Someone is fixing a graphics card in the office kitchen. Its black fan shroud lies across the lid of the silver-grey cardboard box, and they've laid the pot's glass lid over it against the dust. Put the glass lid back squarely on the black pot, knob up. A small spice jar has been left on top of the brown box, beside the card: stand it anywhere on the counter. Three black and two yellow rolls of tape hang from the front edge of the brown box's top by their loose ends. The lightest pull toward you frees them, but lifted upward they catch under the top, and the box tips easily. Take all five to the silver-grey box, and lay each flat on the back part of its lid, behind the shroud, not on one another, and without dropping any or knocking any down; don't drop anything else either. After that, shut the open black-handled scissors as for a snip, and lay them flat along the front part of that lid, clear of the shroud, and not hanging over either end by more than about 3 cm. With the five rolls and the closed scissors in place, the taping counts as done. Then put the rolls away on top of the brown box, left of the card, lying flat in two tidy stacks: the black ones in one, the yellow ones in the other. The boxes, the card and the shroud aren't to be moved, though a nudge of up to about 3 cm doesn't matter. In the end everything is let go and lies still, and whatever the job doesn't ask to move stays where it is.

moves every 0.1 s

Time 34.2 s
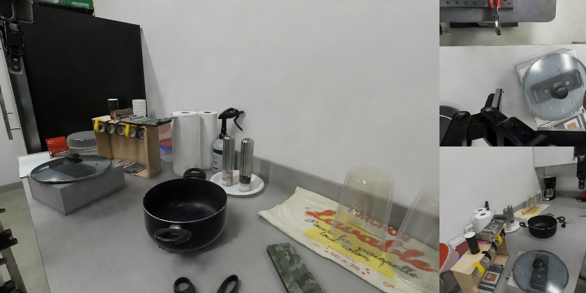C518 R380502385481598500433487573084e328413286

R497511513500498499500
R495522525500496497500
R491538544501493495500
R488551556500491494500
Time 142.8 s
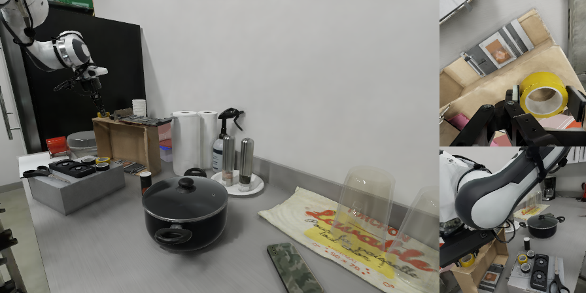C518 R367547503520597512447500585050e363451379

R494502502
R493502501
R493503501498501502490
R493503501
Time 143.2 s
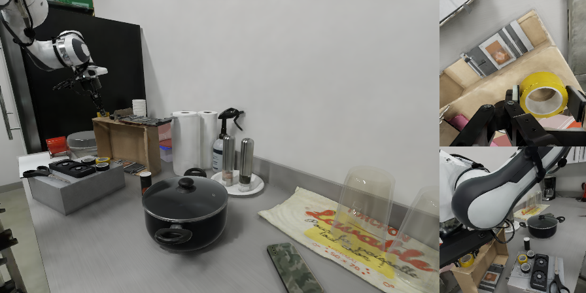C518 R366547503519598511448501586050e362451380

R496503501
R498502501
hold
hold
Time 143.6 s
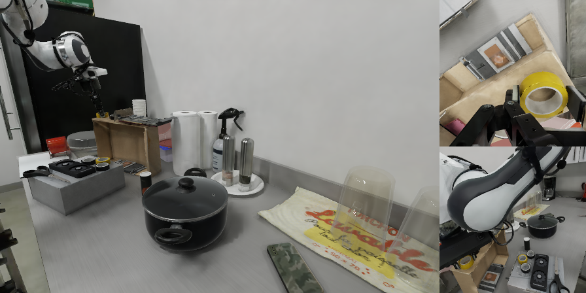C518 R365547503518598510449501586050e361453381

hold
hold
hold
hold
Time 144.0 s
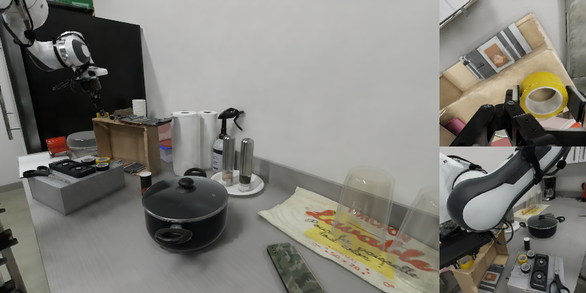C518 R366547503518598510448501586050e361453381

R500501499
R500502499
R500503499
R499505500
R499504500
R500503500
R500502500501500500517
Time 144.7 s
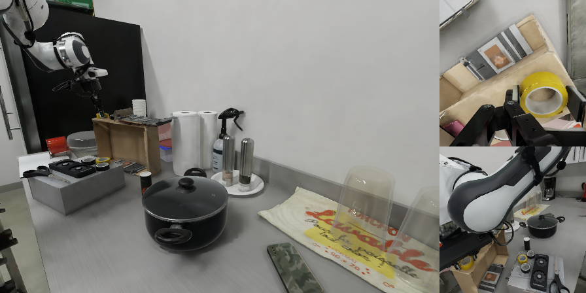C518 R366548503518598510448501586050e361453381

R500501501501500500517
R500489501501500500517
R500477501501500500511
R493470484501498500500
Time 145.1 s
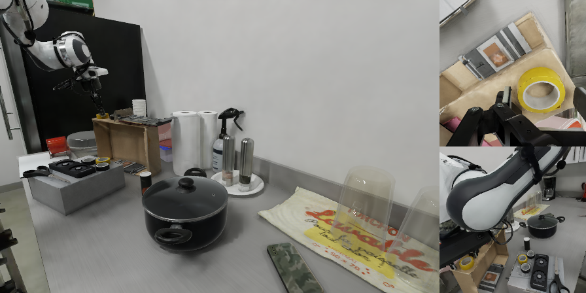C518 R366547504518598510448500586067e361453381

R485466465500497500500
R477475439499495500500
R473486418499494500500
R485504406500493500500
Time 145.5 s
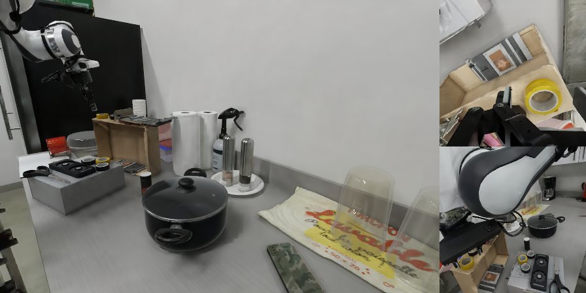C518 R360540497517598511444500583067e361442375

R498519398500493500500
R516534399500493500500
R528543405500493500500
R535544414501492499500
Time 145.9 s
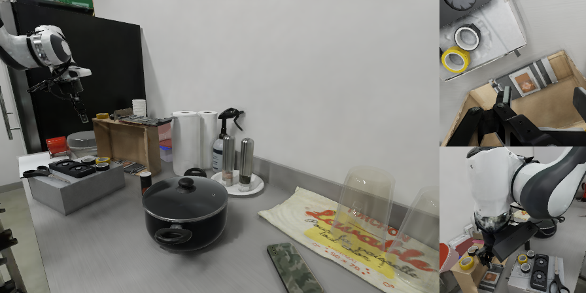C518 R364550471515598510439501579067e364429361

R538543421502492498500
R533541433502492498500
R526539442503492499500
R514536460503493499500
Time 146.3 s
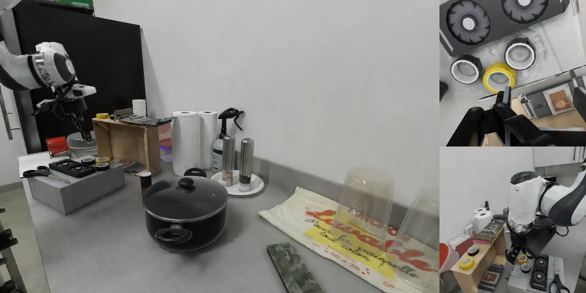C518 R375564454515598511435502576067e368426357

R505535474503495499500
R497530488503497500500
R492527496502498500500
R490523500e496511514
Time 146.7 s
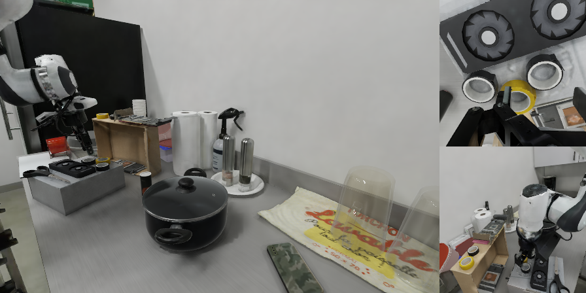C518 R378575447515598511432502574067e370429360

R491519503e495510514
R493517505503499500500
R494517506503499500500
R495517506503499500500
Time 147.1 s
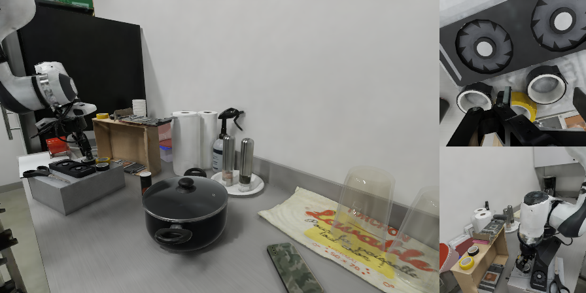C518 R377579446516598511432503574067e369431363

R495517505503499500500
R495513505503499501500
R494508505503499501500
R494504505503499500500
